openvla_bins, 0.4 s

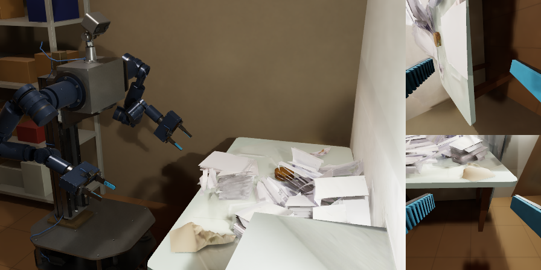R -376 222 1710, 87 45 -17, -35 34 -88, 92. L -94 36 2293, 74 66 -12, -53 68 51, 92. Base. Camera 915, 0 -94 -34

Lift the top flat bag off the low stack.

128 128 128 128 128 128 254 128 128 128 128 128 128 251 142 132 128
